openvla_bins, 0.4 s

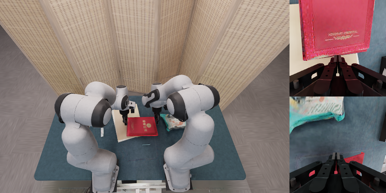R 98 206 1168, 4 90 43, 14 42 -90, 1. L -150 212 1161, 3 85 52, 3 52 -86, 1. Camera 1159, 1 -57 -82

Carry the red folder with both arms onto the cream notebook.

94 112 140 128 128 127 0 93 113 140 129 127 127 0
